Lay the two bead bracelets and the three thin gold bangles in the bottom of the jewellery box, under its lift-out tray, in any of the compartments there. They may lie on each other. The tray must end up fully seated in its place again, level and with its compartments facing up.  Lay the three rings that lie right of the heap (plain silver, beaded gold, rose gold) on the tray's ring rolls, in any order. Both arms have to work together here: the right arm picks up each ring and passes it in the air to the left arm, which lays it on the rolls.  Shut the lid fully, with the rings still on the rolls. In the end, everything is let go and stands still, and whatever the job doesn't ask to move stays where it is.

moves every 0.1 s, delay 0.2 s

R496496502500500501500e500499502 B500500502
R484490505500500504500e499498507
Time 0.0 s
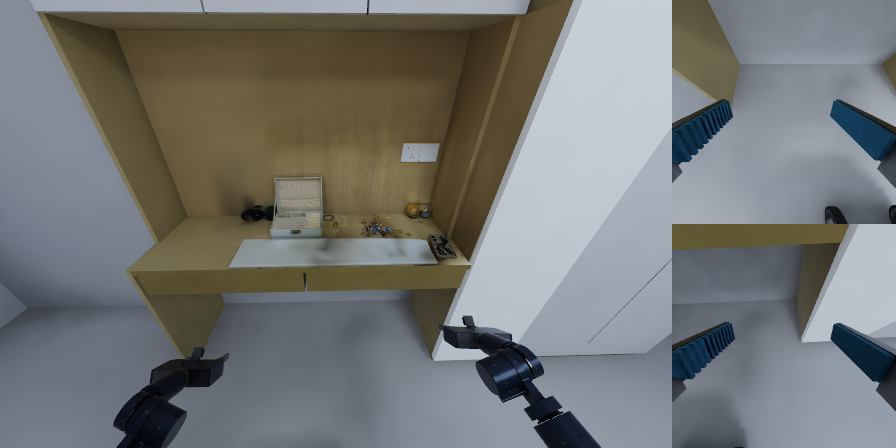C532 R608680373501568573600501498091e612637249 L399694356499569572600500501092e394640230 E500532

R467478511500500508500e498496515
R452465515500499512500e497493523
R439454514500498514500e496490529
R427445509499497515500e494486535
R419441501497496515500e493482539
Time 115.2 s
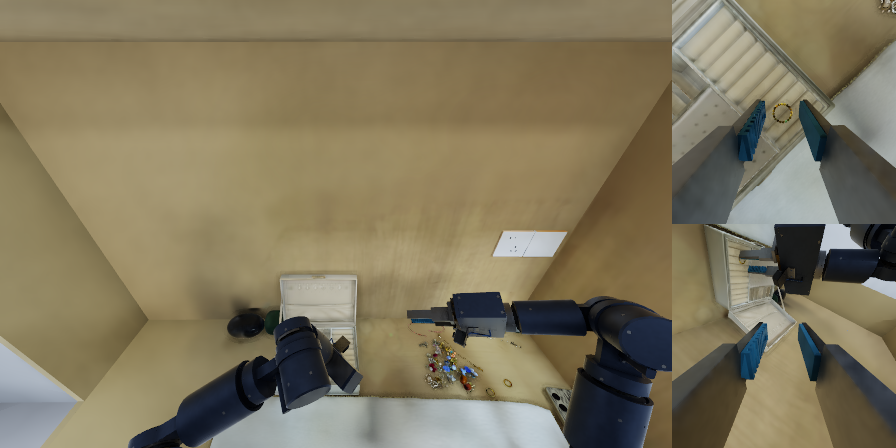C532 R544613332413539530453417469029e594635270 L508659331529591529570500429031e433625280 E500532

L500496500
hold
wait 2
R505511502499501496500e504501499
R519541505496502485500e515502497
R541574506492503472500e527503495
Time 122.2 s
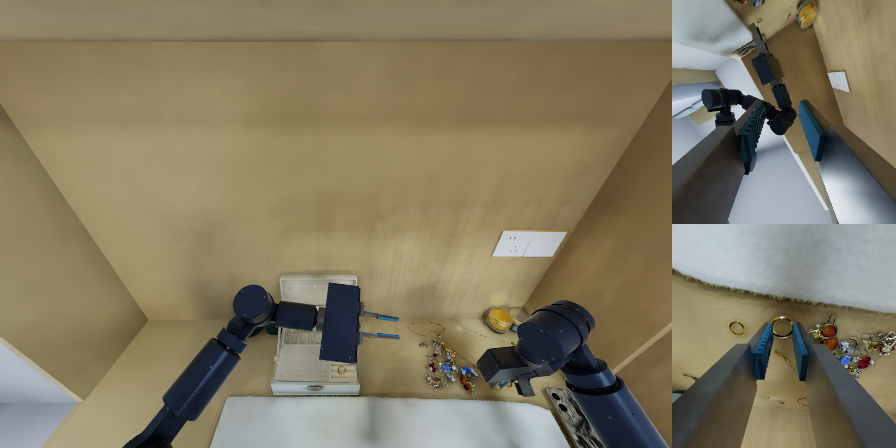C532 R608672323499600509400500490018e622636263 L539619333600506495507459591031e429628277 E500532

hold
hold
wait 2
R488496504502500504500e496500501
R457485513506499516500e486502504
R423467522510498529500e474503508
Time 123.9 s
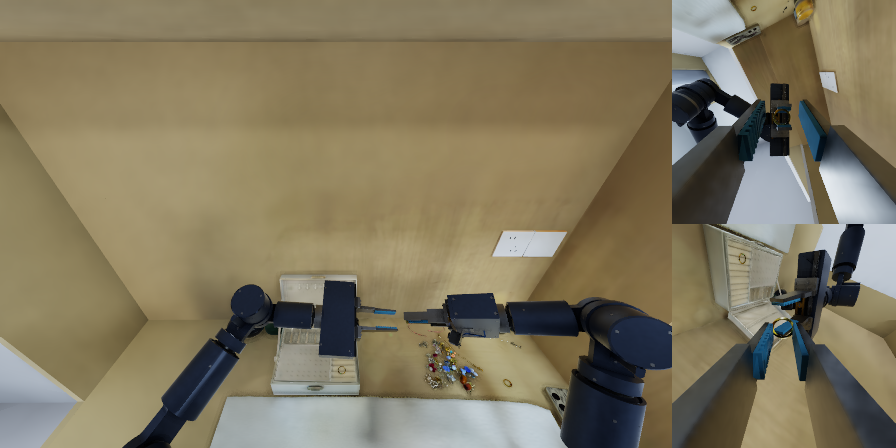C532 R543614332413539530452418469018e593636269 L538619334600504496506463593031e429628276 E500532

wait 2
L507496498e504499499
L519489494e511496499
L521488493e513495499
L510494497e506498499
L501498500
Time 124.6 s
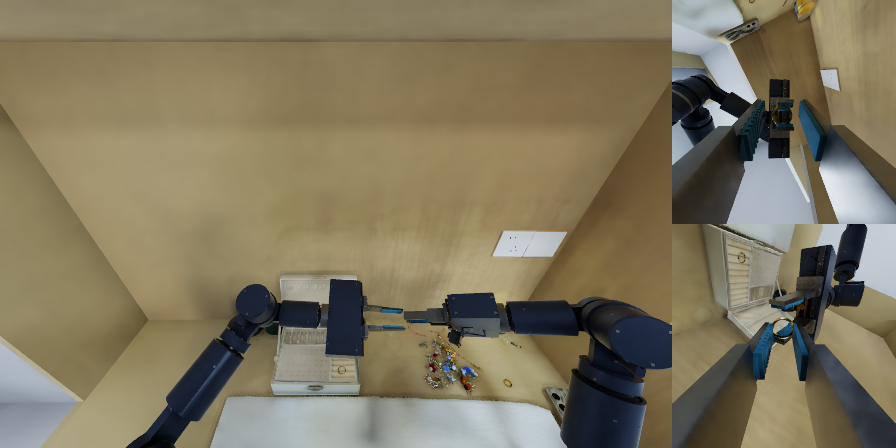C532 R543614332413539530452418469018e593636269 L544615332600504496505463593031e431627276 E500532

hold
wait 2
L500502501e500500499
L498504502e501500499
L498504502e500500499
L499502501e500500499
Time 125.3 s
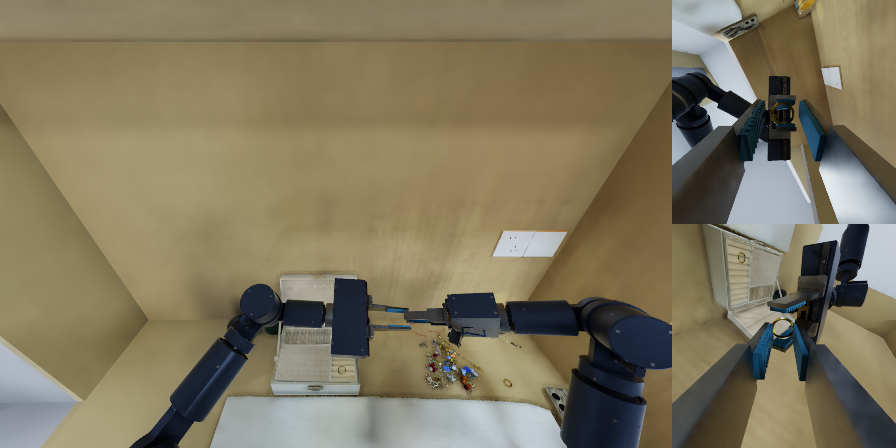C532 R543614332413539530452418469018e593636269 L544616332600504496505463593031e432627276 E500532

hold
hold
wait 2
Le501500499
L500499499e502500498
Le501500498
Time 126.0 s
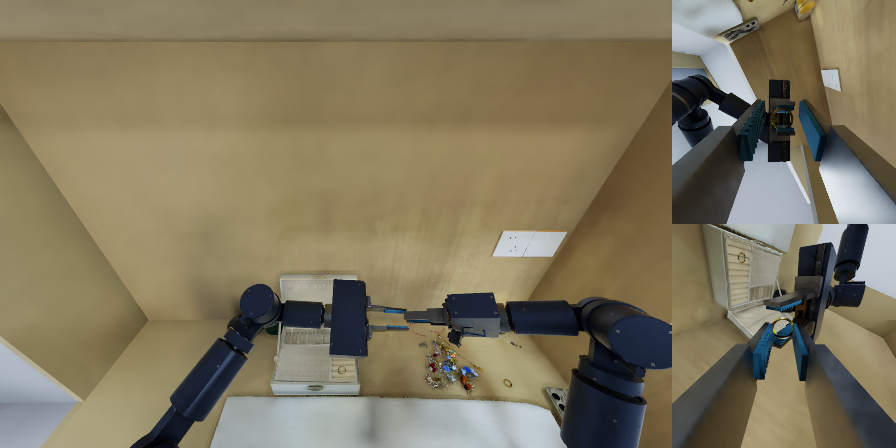C532 R543614332413539530452418469018e593636269 L543616332600504496505464593031e433627276 E500532

Le500500499
hold
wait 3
L500499500500500500481
L500499500500500500481
L500500500500500500494
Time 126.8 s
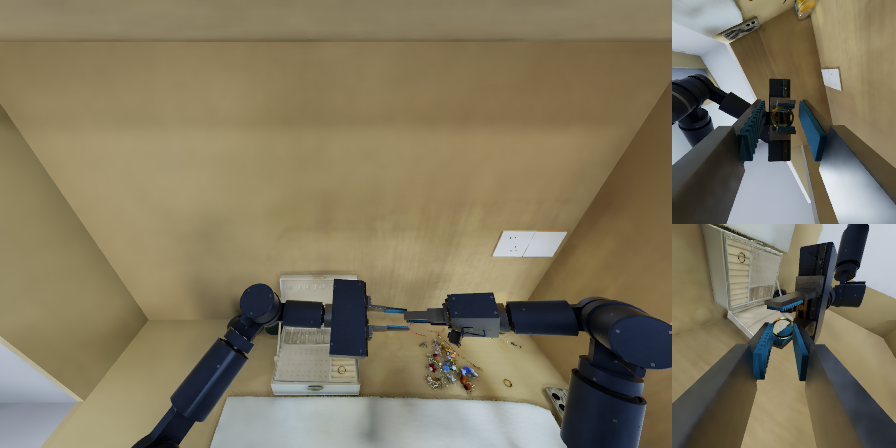C532 R543614332413539529452418469018e593636269 L543616332600504496505463593019e433627276 E500532

L500500500500500500494
L500499500500500500494
L500499500500500500504
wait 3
R501500499500500500514
R502499499500500500510
R502499500
R502499499
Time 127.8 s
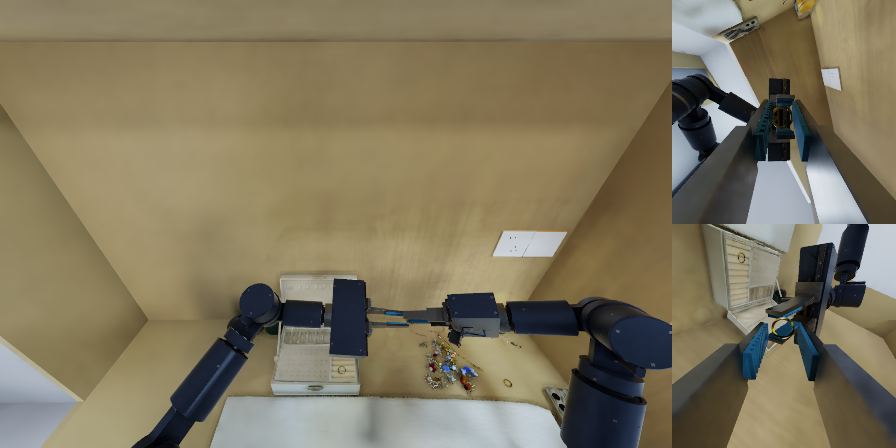C532 R543614332413539529453417469029e593636269 L543616332600504496505463593018e433627276 E500532

R502499499
R502499499
R503499499
R503499500
R502499500
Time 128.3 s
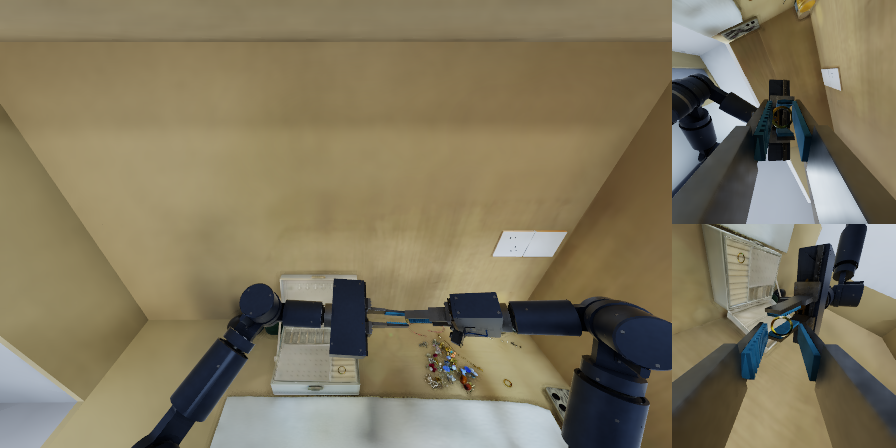C532 R544613332413539530453417469028e593636269 L543616332600504496505463593018e433627276 E500532

R502499499
R502498499
hold
hold
hold
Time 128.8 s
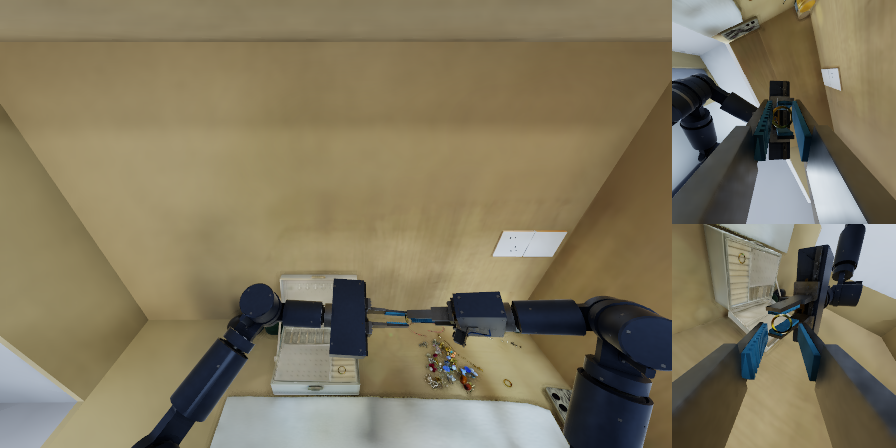C532 R544613332413539530453417469028e594635270 L543616332600504496505463593018e433626276 E500532

hold
L501502498502501501500e500500500
L502509493509503504500e500499501
L502518488517505509500e499499503
L501526484524508513500e499497505
L498534482530512516500e500496507
L494540484535515518500e500495508
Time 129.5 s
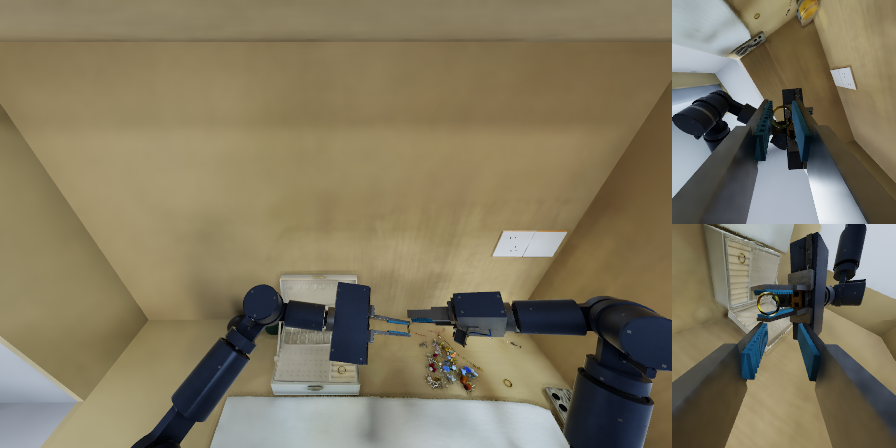C532 R545613332413539530453417469028e594635270 L544623327598518491518444581018e433626277 E500532

L488543488538517520500e499495508
L481544494540519522500e499495508
L474542502541521522500e499494508
L469538509540523523500e499494509
L465531515538523524500e500493509
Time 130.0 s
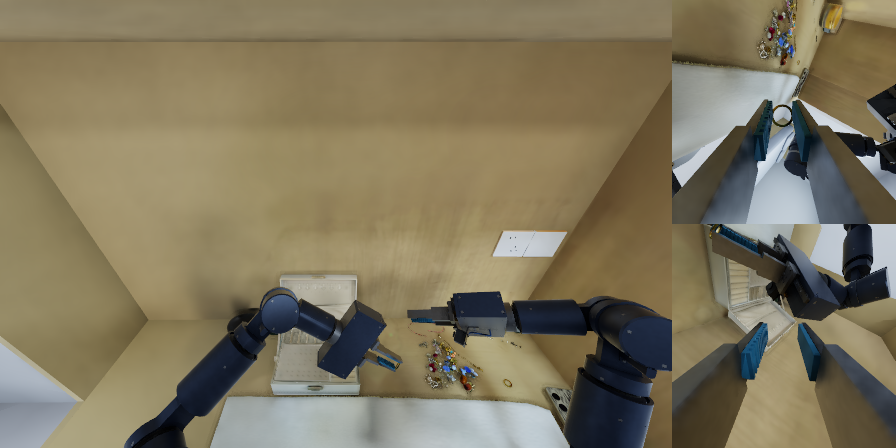C532 R545613332413539530453417469028e594635270 L536647322578562490563423512018e433623281 E500532

L463522521535522524500e500493508
L464515523531521523500e501493507
L467507524527519521500e501494506
L470501522523516519500e500495506
L475497519519513516500e500495505
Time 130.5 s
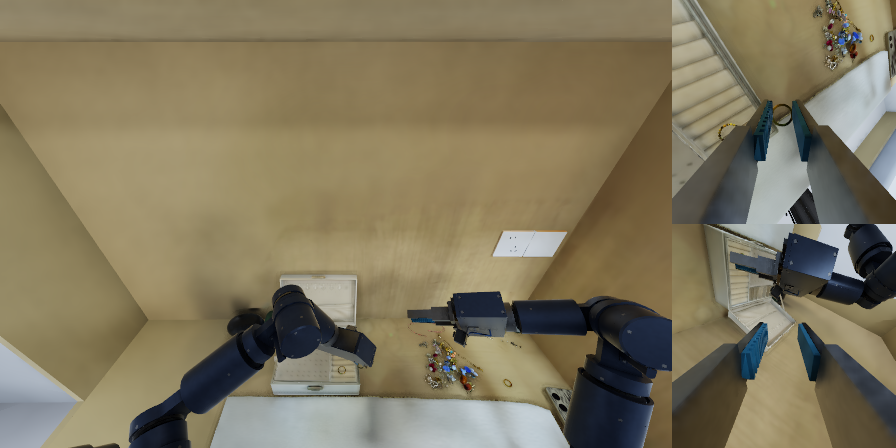C532 R545613332413539530453417469028e594635270 L517658333544589514577472443018e433620285 E500532

L482496515513509512500e501496503
L490497508507504507500e501497502
L497499503503501503500e500499501
hold
hold
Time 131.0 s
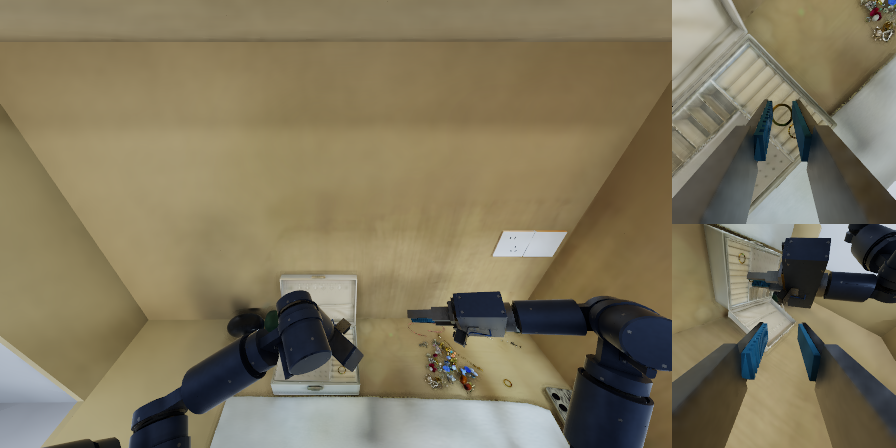C532 R545613332413539530453417469028e594635270 L509657339529591528570500429018e433619287 E500532

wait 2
L500508500e498503498
L501523500e495508494
L501526500e495509493
L500513500e498504496
L500502500
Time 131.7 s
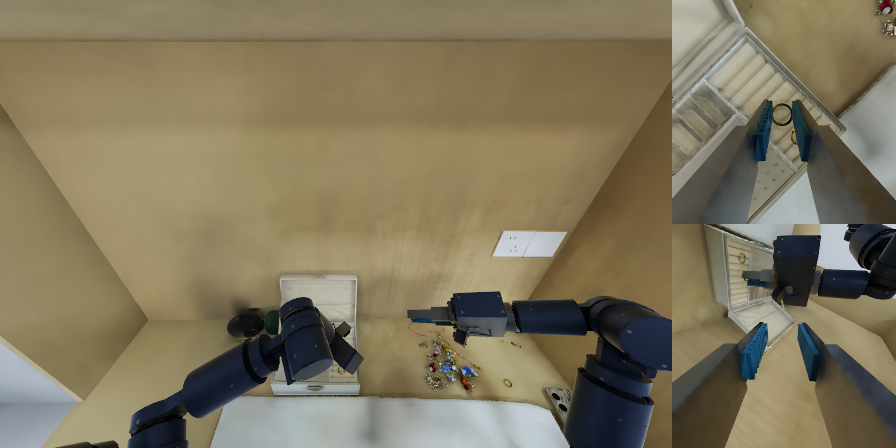C532 R545613332413539530453417469028e594635270 L509663340529591529570500429018e432620286 E500532

hold
hold
hold
L500500500500499500514
L500499500500499500513
hold
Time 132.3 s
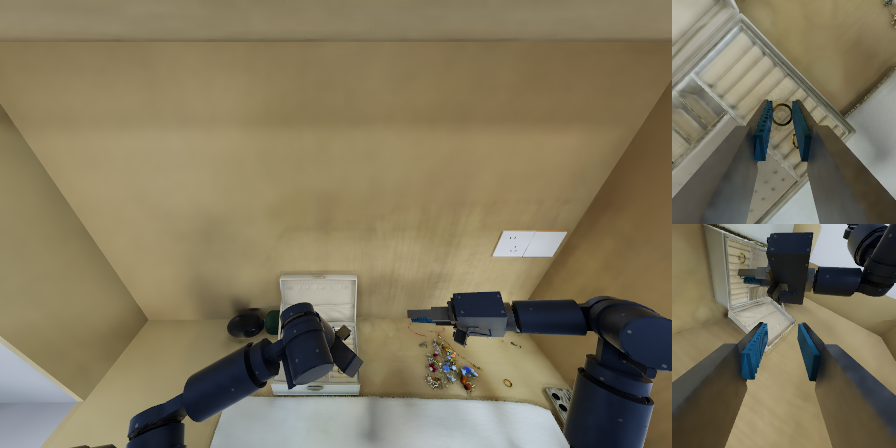C532 R545613332413539530453417469028e594635270 L509664340529591529570500429028e432621285 E500532

hold
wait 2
L500489500e502496503
L500469500e506489508
L500466500e507487508
L500483500e504494504
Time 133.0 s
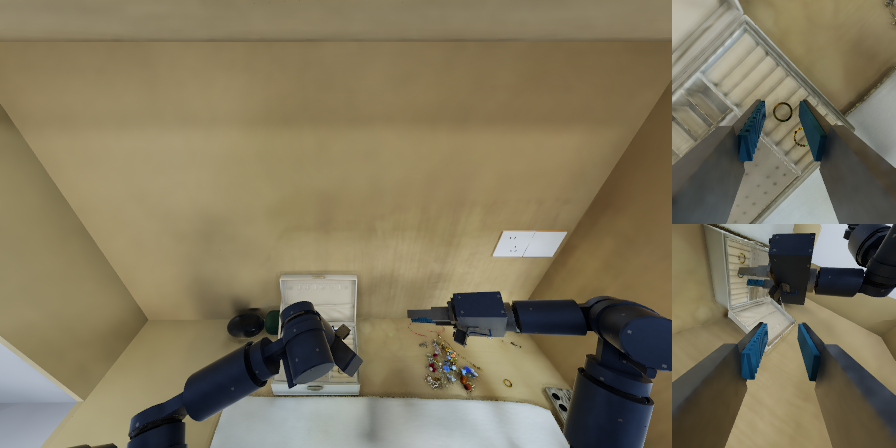C532 R545613332413539530453417469028e594635270 L508659340528591529571501429031e432620286 E500532

L501496500
hold
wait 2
R505510503499501497500e503500500
R521535511498503487500e512501499
R544564518496505476500e523502499
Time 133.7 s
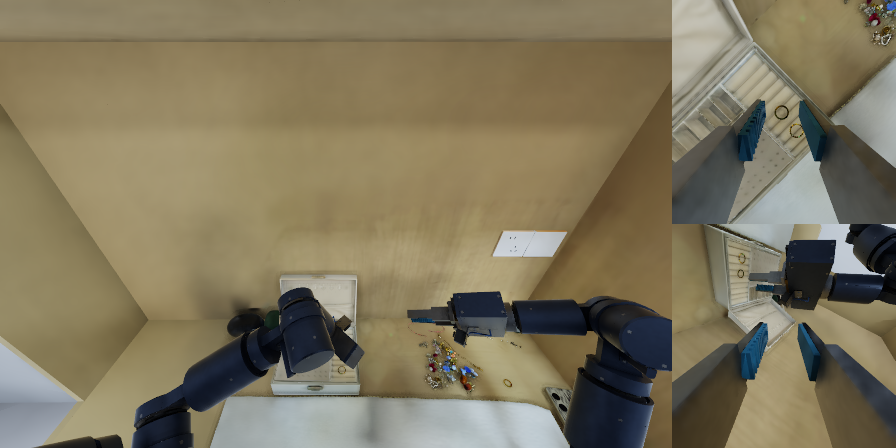C532 R545614332414540530451418470028e597636270 L509654339528591530571501429031e434617287 E500532

R569585517492506467500e532502498
R592593509489506461500e537501496
R609587497488504459500e539499494
R615571484486503460500e537498493
R608551476485502464500e533497494
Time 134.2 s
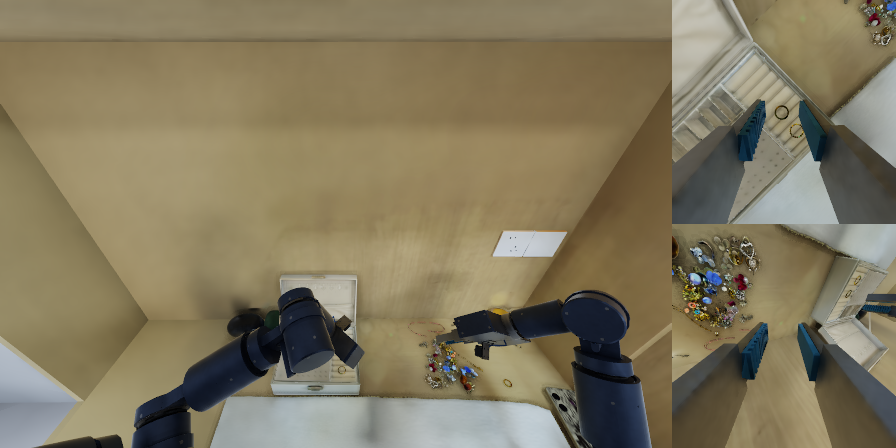C532 R580652339451583528413454483028e609636269 L509654339528591530571501429031e434617287 E500532

R587531477488501473500e526496495
R553514484492501484500e515498496
R520504493497501494500e505499499
R504500499
hold
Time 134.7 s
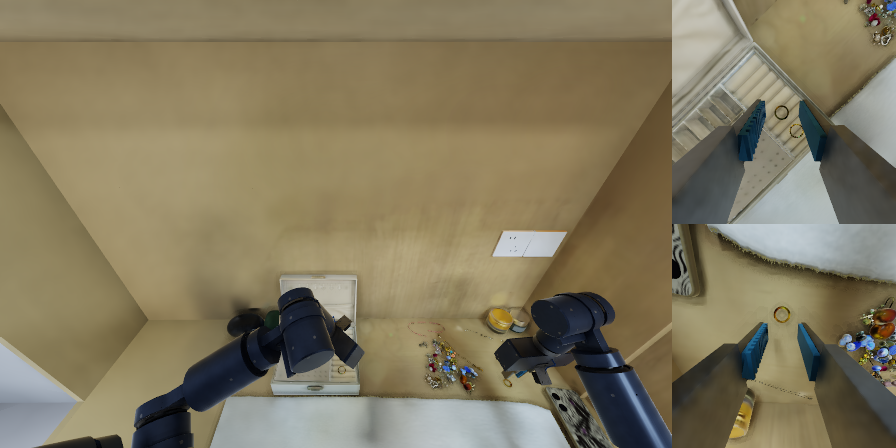C532 R623673329499600509400499491028e622635266 L509654339528591530571501429031e434617287 E500532

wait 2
R499507500e500501497
R499520500e501504491
R499522500e501504490
R500510499e500502495
hold
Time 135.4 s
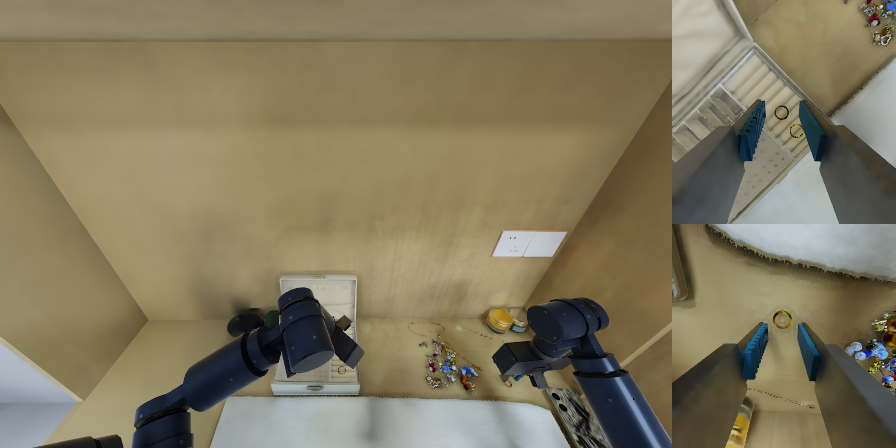C532 R623679329498600509400499491028e623636264 L509654339528591530571501429031e434617287 E500532

hold
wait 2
R500502500e501500500
R501505500e502500498
R501506500e501500498
R500503500e500500499
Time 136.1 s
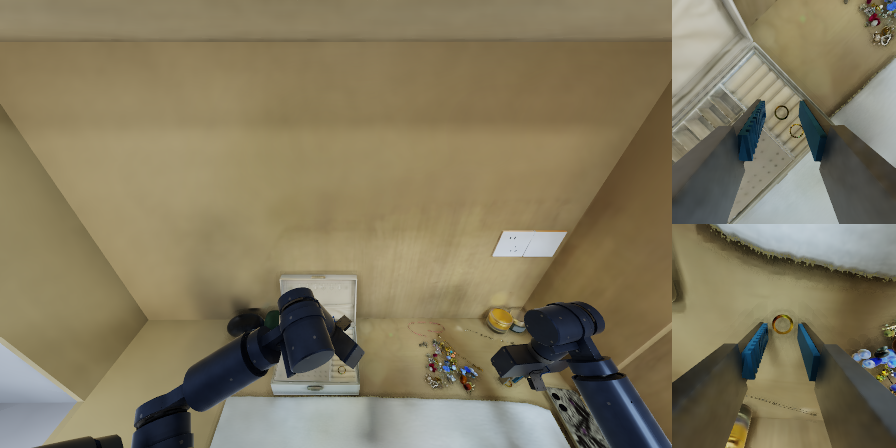C532 R623680329499600509400500491028e623636262 L509654339528591530571501429031e434617287 E500532

hold
hold
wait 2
R500500500500500500484
R500500500500500500484
R500500499500500500495
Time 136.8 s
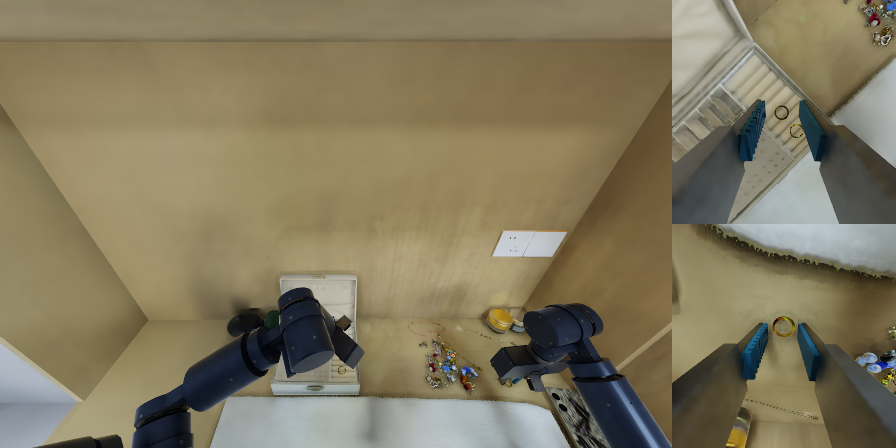C532 R624681329499600509400500491017e623636262 L509654339528591530571501429031e434617287 E500532

R500500500500500500495
hold
R500500500500500500506
hold
hold
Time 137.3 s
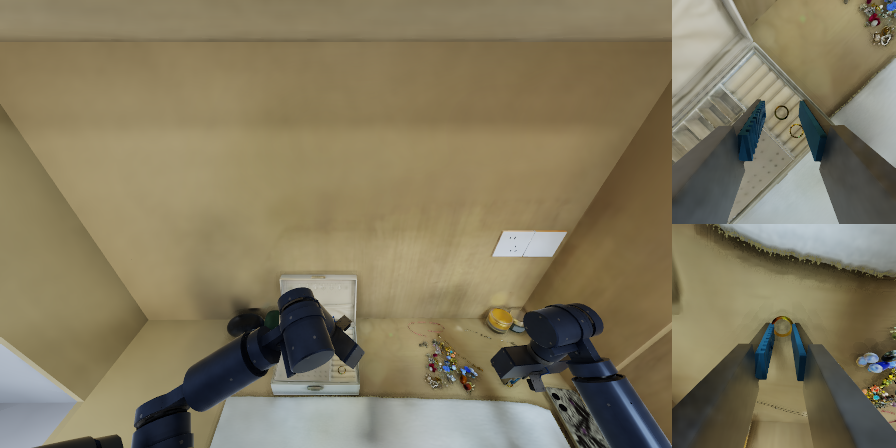C532 R623681329499600509400500491016e623636263 L509654339528591530571501429031e434617287 E500532

hold
R500490500e500498505
R500471500e501493514
R500468500e501492516
R500485501e500496508
R501497501
hold
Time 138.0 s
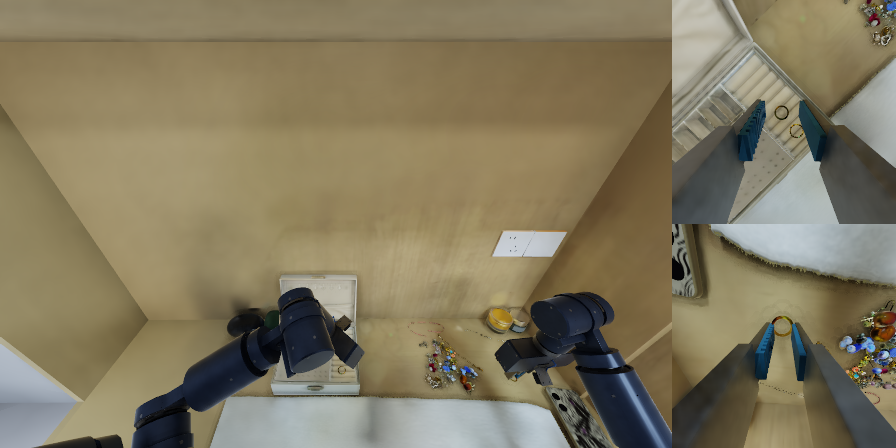C532 R623672329499600509400500490016e623635266 L509654339528591530571501429031e434617287 E500532

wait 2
L501501498498499498500e499501500
L506504494494497495500e498502499
L514506488489493490500e498503498
L520506482483488485500e497505496
L525504478478485482500e497506495
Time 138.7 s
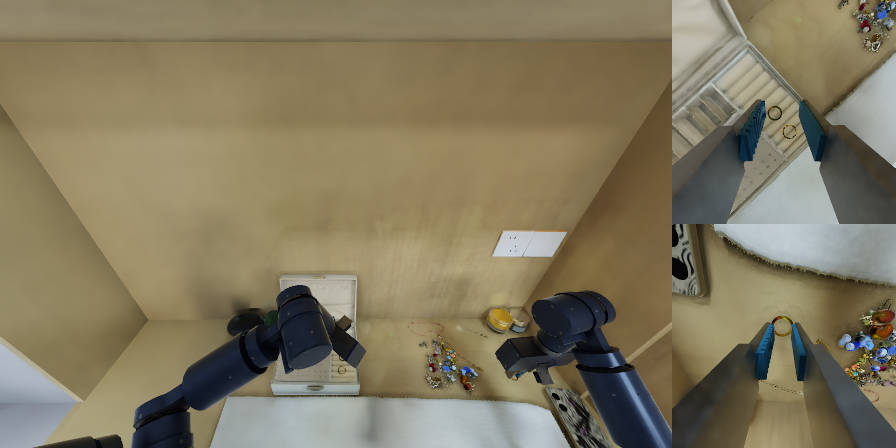C532 R623672329499600509400500490016e623634266 L512655337535591523574488434031e434618287 E500532

L529499475473483480500e497506495
L531492476469480478500e497507494
L532484478465478477500e496508492
L531476483462477477500e496508492
L528467490461477477500e496508492
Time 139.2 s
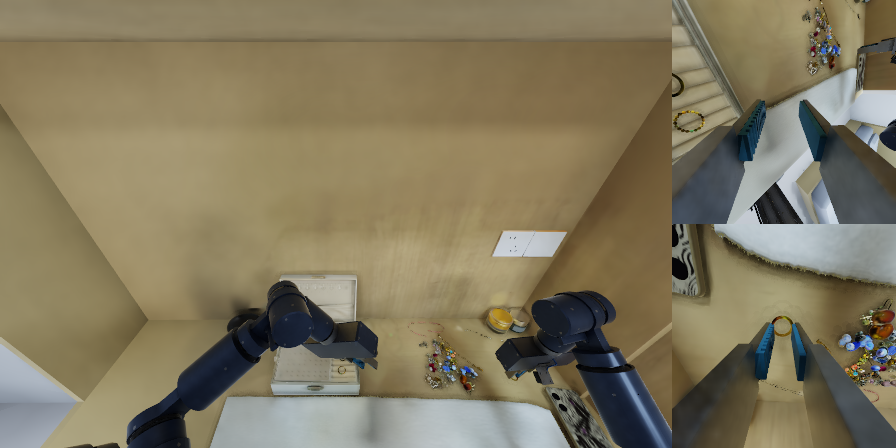C532 R623672329499600509400500490016e623634266 L528652324566575495574434486031e432622284 E500532

L523462498460478478500e496508491
L517459506460480478500e497508491
L510458513462482479500e496508491
L504461518465484481500e497507492
L499466520469486484500e497506492
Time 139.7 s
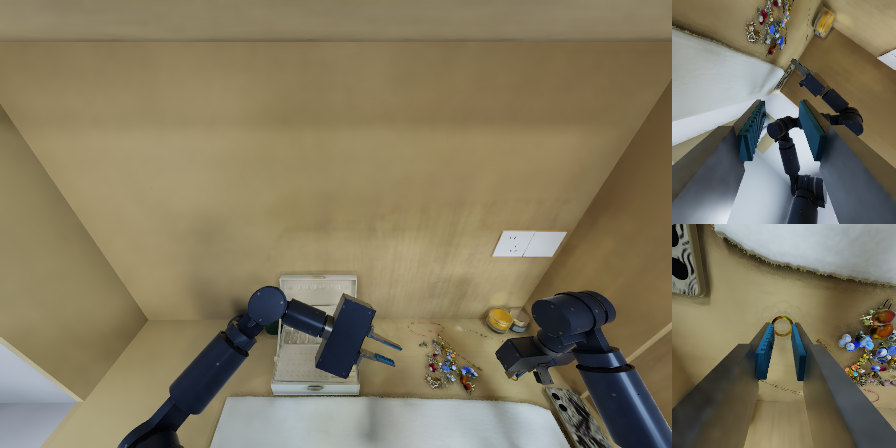C532 R623672329499600509400500490016e623634266 L539631325594531486532432566031e430626279 E500532

L496473519474490487500e498504494
L496481516481493490500e499503496
L497489510490496494500e499502497
L499496503497499498500e499501499
hold
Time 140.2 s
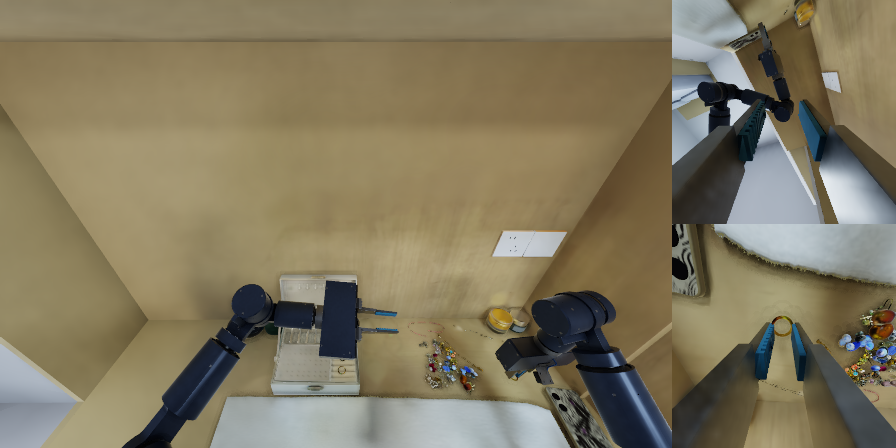C532 R623672329499600509400500490016e623634266 L538619333600505496506462592031e429628277 E500532

hold
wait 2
R486497504502500504500e496500501
R450488515507499515500e485502503
R407471525513498528500e471504506
R379447525515497539500e461504506
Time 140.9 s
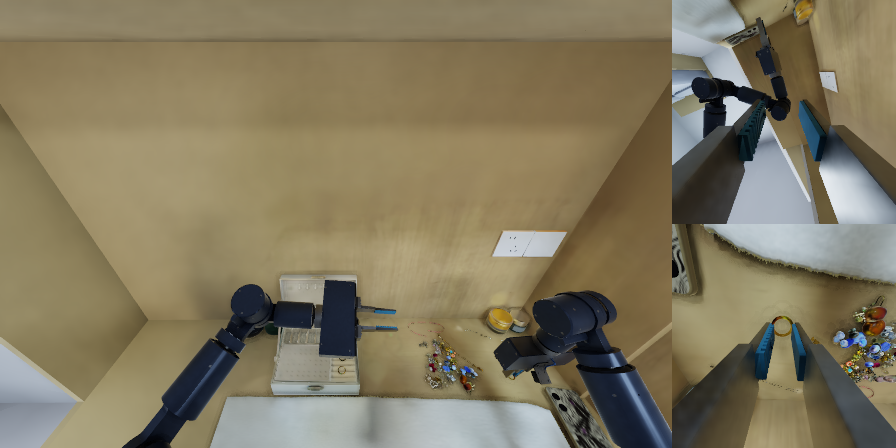C532 R614670331489598513401490490016e619635267 L538619334600504496505463593031e429628276 E500532

R370422515515496545500e455503506
R380404501513495545500e454501503
R403400488510494542500e458499502
R433414482507494533500e466498500
R463447485504495519500e479498500
